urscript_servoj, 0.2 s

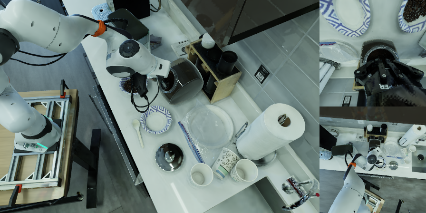R joints 44 9 -28 -131 26 165 -29, 613 161 131, 40 16 -90, -37 93 0, 6. Camera 544 -410 988, 3 46 -89, 100 -6 0
servoj([0.7718, 0.1640, -0.4955, -2.2852, 0.4534, 2.8813, -0.5093])
rq_move(238)

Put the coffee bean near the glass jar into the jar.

servoj([0.7484, 0.1856, -0.4703, -2.2677, 0.5020, 2.8919, -0.5666])
rq_move(198)
